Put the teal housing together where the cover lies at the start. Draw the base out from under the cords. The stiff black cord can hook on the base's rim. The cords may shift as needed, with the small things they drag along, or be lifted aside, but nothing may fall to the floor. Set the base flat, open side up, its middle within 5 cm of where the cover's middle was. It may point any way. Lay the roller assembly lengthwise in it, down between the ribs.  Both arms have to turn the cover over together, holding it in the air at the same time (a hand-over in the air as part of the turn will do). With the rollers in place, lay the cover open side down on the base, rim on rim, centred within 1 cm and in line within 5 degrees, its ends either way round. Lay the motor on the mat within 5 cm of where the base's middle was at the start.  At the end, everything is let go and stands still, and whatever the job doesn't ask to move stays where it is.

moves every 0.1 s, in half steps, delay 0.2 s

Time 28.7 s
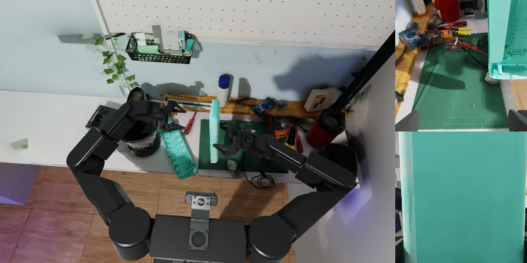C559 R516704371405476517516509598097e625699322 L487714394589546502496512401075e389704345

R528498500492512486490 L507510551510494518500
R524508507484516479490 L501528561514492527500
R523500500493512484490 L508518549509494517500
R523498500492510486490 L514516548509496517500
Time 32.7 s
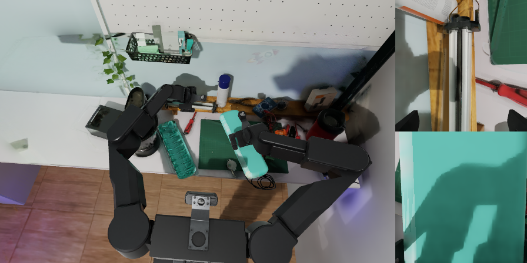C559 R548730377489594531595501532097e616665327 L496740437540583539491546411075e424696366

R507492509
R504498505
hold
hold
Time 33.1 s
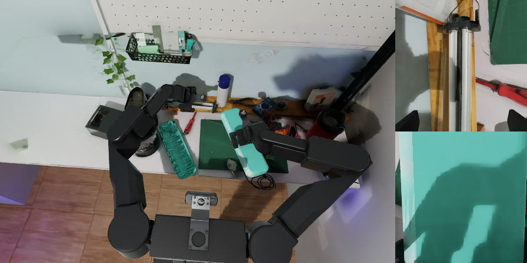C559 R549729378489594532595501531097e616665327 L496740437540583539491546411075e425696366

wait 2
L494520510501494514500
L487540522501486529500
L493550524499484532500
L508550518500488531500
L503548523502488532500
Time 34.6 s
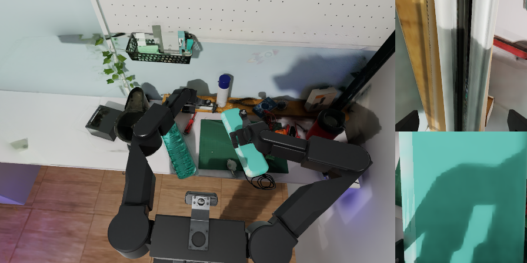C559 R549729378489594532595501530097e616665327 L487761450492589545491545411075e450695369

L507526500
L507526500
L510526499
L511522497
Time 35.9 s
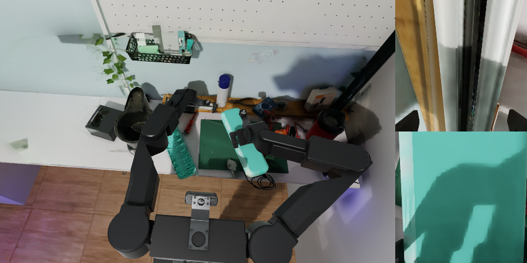C559 R549729378489594532595501530097e616665327 L487765452491589545491545411075e457696369

hold
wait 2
L499500497
L499502495
L500504496499500497460
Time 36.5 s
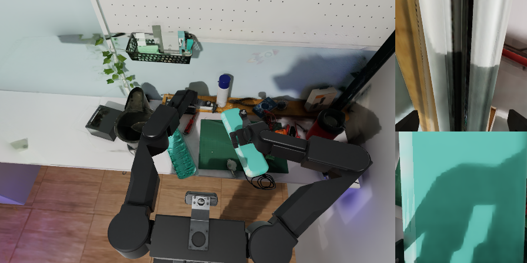C559 R549729378489594532595501530097e616665327 L488765452490589545490544411075e457696369

L492504498499498497460
L486502501498496499460
L487504499498498499460
L488504500498498499463
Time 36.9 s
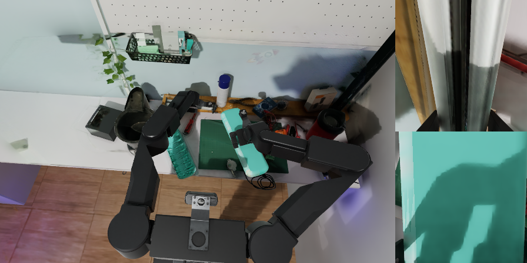C559 R549729378489594532595501530097e616665327 L490765451490588546489545412038e457697369

L488504500497498498463
L486504501498498499463
L484476484498500499490
L482450468498502499490
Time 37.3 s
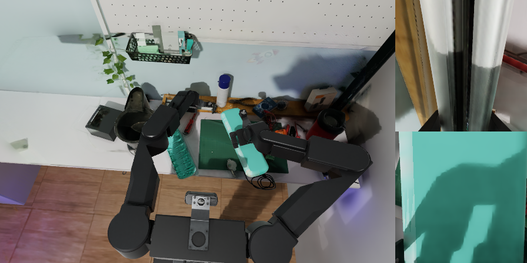C559 R549729378489594532595501530097e616665327 L490765451491588546489545411038e453697369

L484446456502518497490
L506450443505528496490
L525456438503532495490
L527466435502536497490
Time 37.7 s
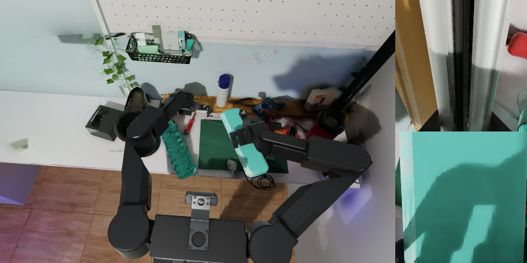C559 R549729378489594532595501530097e616665327 L482762441491590543485541410038e438698368

L517468433502534497490
L506472443502528497490
L497476447503530499490
L497482438503536499490
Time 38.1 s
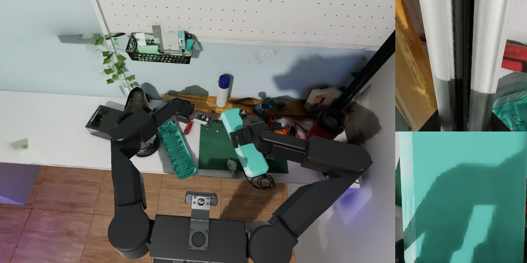C559 R549729378489594532595501530097e616665327 L483760428501591541466539414038e425698365

L499482458504526500490
L493486461504526500490
L491490453503534502490
L483494439502540501490
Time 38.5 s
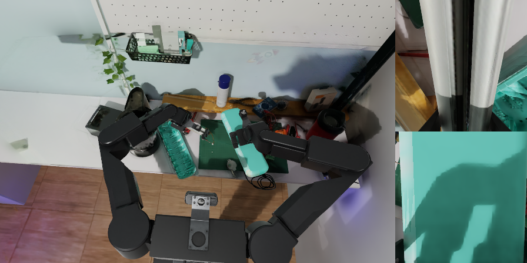C559 R549729378489594532595501530097e616665327 L482760418510591540450539423038e415697362

L479496446502540501490
L483496443500538500490
L486496445502540501490
L484498444502540501490
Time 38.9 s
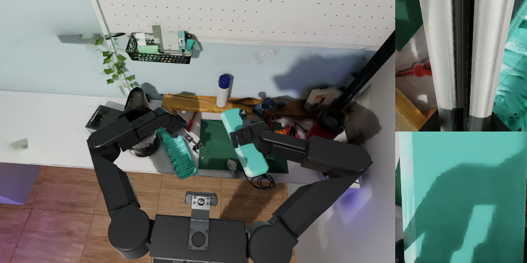C559 R549729378489594532595501530097e616665327 L477761407518592534430536438038e406697358

L484498449502534501490
L491492464504524500490
L498490480505516499490
L499488490508512498490
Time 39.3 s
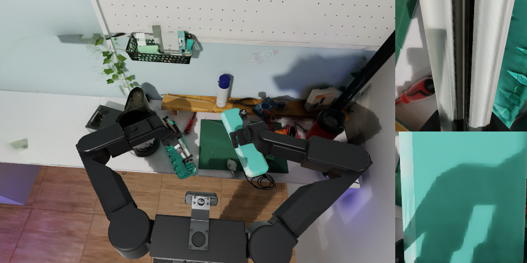C559 R549729378489594532595501530097e616665327 L472766395524594526418534454038e399696354

L496490491507508500490
L496490495507506500490
L499490497505506499490
L500492496504506498490
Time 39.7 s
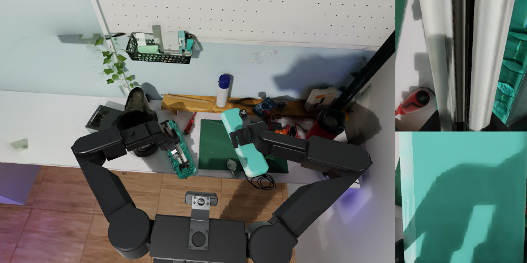C559 R549729378489594532595501530097e616665327 L471767392525593526415534459038e397695352

L498494496505504499490
L499496497505504499490
L502496497503504499490
L503492499
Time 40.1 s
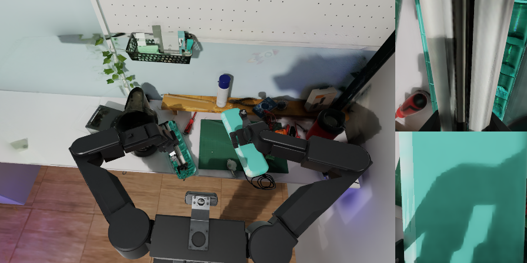C559 R549729378489594532595501530097e616665327 L470768391526593526414535462038e395695351

L503490502
L504490505
L504490505
L504488505
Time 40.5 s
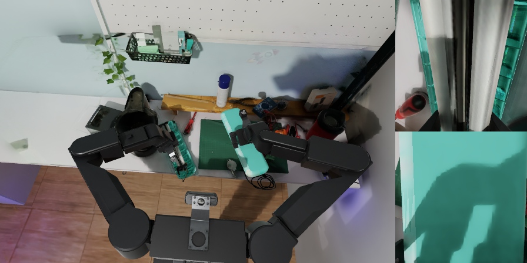C559 R549729378489594532595501530097e616665327 L470768390526593525414534462038e395695351

L504488505
L504492505
L502492504
L501492505
L501494505
L501494505
L500494504
L501494503
L501494503
hold
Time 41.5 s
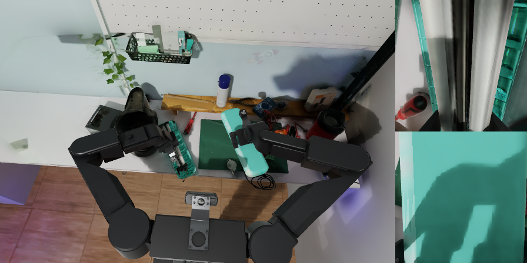C559 R549729378489594532595501530097e616665327 L470768390527593525414535463038e395695351

hold
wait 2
L501520503500502500490
L504538505500504500490
L500536500
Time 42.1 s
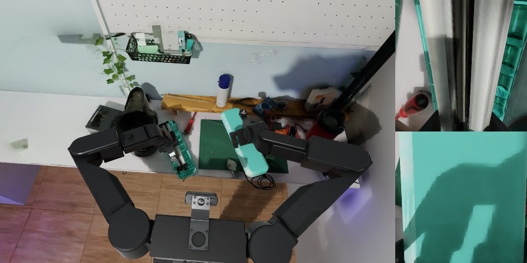C559 R549729378489594532595501530097e616665327 L471767391528592526414536464038e395695351

L499540497
L504544498
L503540495
L505540491
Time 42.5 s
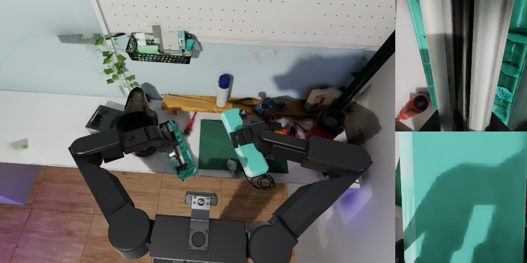C559 R549729378489594532595501530097e616665327 L470771392528592528414537465038e396696351

L506536494
L506536494
L507530492
L508530491
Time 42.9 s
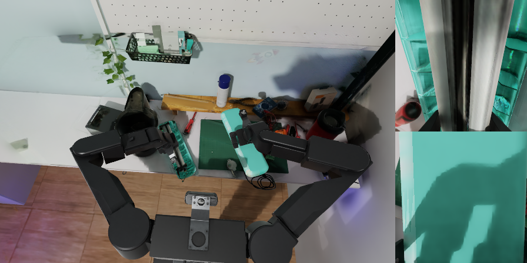C559 R549729378489594532595501530097e616665327 L469775392528592527414536465038e396697351

L509530493
L506534494
L505536491
L504534489
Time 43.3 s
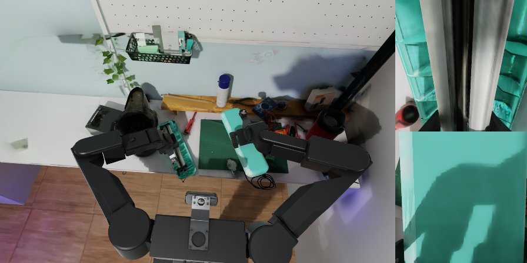C559 R549729378489594532595501530097e616665327 L470776393528592528414537465038e396698352

L503530488
L503530488
L503530488
L502530485
L502530485
L502530485495502501490
L499528486
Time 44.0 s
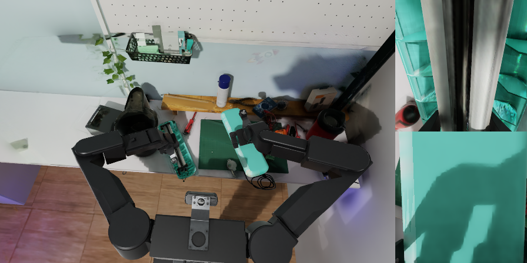C559 R549729378489594532595501530097e616665327 L471777393528591529414538466038e397699352

L496528484493500503490
L496524484493500503490
L496524484493500503490
L495522485493500503490
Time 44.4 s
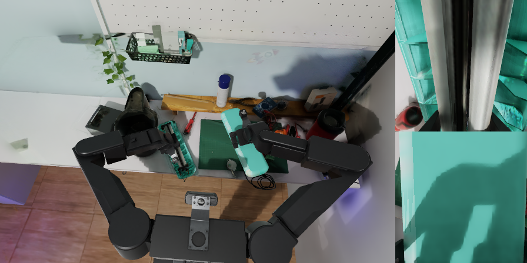C559 R549729378489594532595501530097e616665327 L471777394529591529414539466038e397699352

L495522485495500504490
L495522485495500504490
L496522484493502503490
L496522484493502503490
L495522485493500503490
L496522484493500503490
L495522485
L496510484495500509490
L497498482495500516490
L498502485496502514490
L501504491499502509490
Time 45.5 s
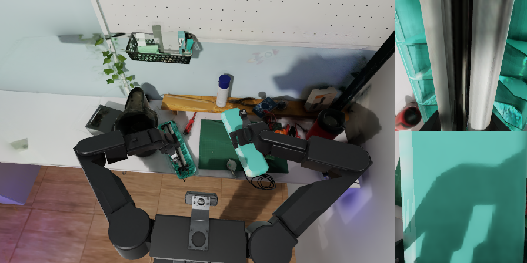C559 R549729378489594532595501530097e616665327 L471777393524593528413533465038e398699353

L498508496
L504506498
L504508498
L503508495
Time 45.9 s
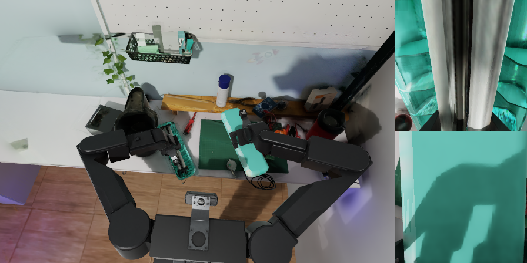C559 R549729378489594532595501530097e616665327 L470779392520594528411529465037e400699354

L503508495
L503508495
L503508495
L503508495
L503508495
L503508495
L501508494
L503508495
L501508494
L500506496
L501506494
L500506496
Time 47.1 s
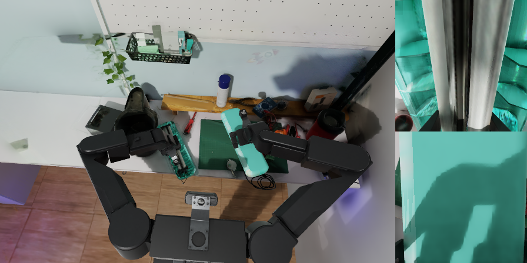C559 R549729378489594532595501530097e616665327 L470779392520594528411530465037e400699354

L501492494497500498490
L500478493
L497464489496498495490
L496452491497498493490
L497456498
L493458512505498496490
L495460520508498495490
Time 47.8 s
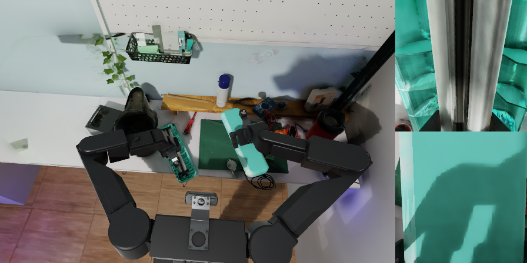C559 R549729378489594532595501530097e616665327 L471779387522595522411528463037e400699354

L497460521508498495490
L495460520508498498490
L495460520508498498490
L500466519508498495490
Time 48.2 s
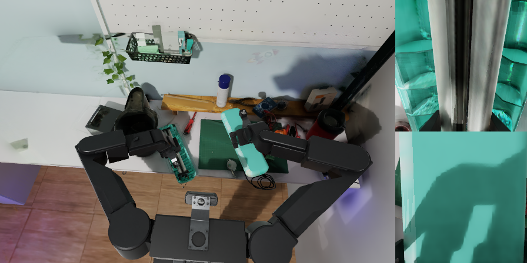C559 R549729378489594532595501530097e616665327 L470778387521595521411528463037e399698353

L501478514507498497490
L502490504
L503494499
L503494502
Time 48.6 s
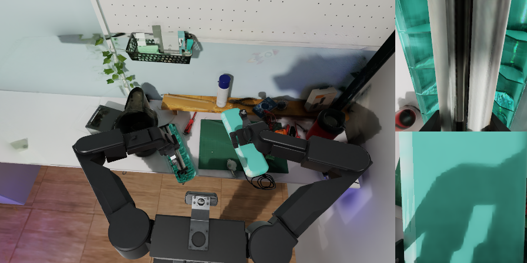C559 R549729378489594532595501530097e616665327 L470775389522594524412530463037e398696353

L501496503
hold
hold
hold
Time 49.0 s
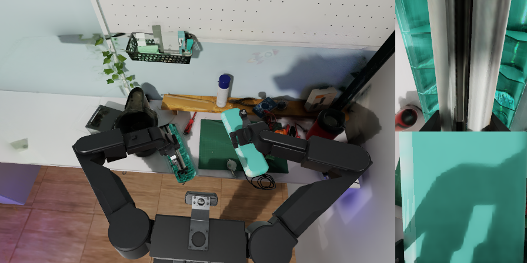C559 R549729378489594532595501530097e616665327 L470774389522594525412531463037e398695353

L500490500494502499490
L500482500490504497490
L497478505493504496490
L496486500494502499490
L493502491
L495510485
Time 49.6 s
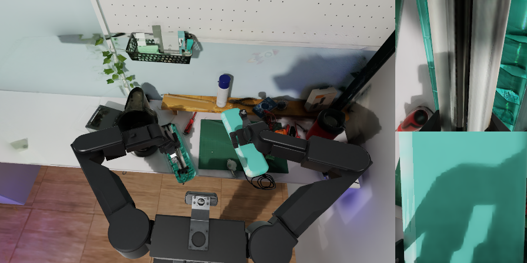C559 R549729378489594532595501530097e616665327 L472769388527594518412532465037e398693353

L498512485
L501512479
L502514478
L503516479
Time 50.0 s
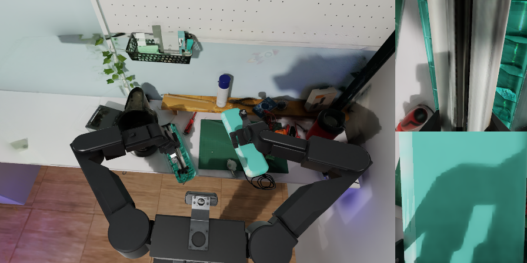C559 R549729378489594532595501530097e616665327 L472769387526595519412531464037e398692353

L502516480
L499516486
L498516487
L497516489
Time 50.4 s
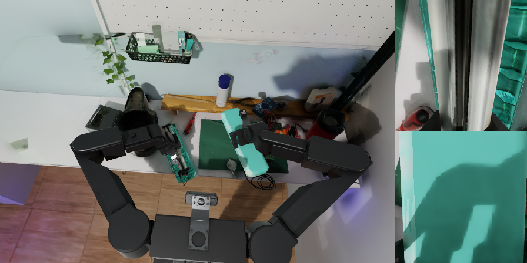C559 R549729378489594532595501530097e616665327 L473768385526595519412532464037e398693353

L497516489
L497516489
L498514492
L498506496
hold
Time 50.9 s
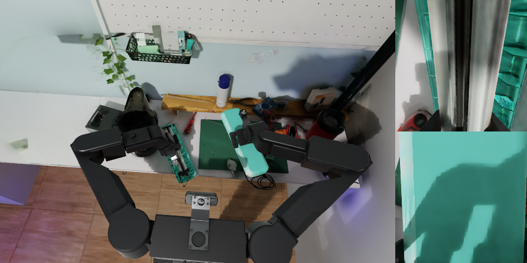C559 R549729378489594532595501530097e616665327 L473770384526595518412531464037e398693352

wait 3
L499514497500500496490
L499524497501502491490
L492532493499500495490
L492532490497500498490
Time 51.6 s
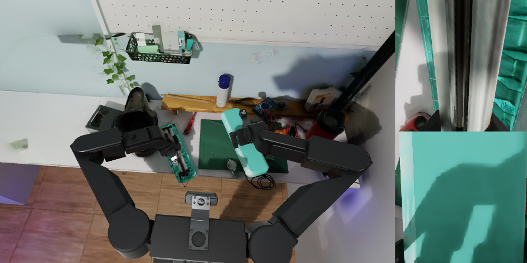C559 R549729378489594532595501530097e616665327 L473771385530594518413535465037e397695352

L499528495
L497526498
L496518500
L497518501
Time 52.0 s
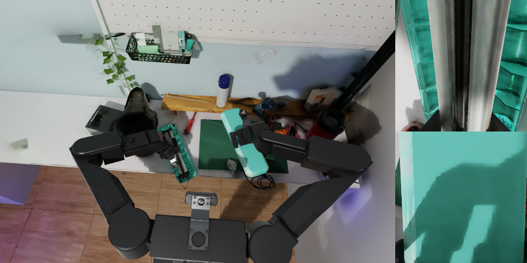C559 R549729378489594532595501530097e616665327 L473775383532593517414536465037e396697351

L498518503
L499520502
L498522499
L500522500
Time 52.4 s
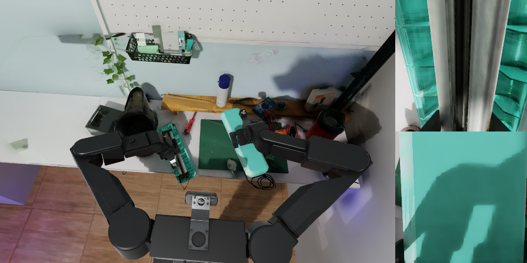C559 R549729378489594532595501530097e616665327 L472778383532593517414536464037e396698351

L499520502
L499514502
L502508501
L502506501
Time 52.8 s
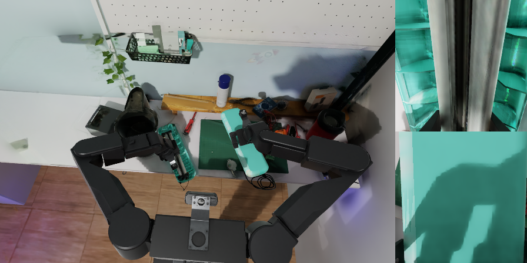C559 R549729378489594532595501530097e616665327 L472780383532593517414536464037e396699351

L502506501
L502506501
L503504502
L504504500
L503502499
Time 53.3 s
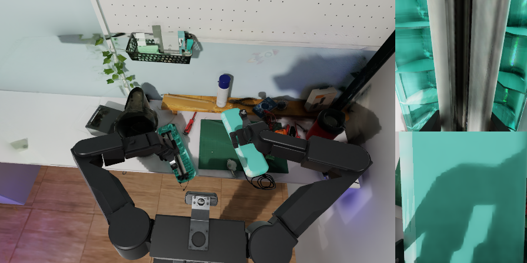C559 R549729378489594532595501530097e616665327 L472780383531593517414536464037e396699351

hold
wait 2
L501500498500500500516
L501500498500500500516
L501500498500500500515
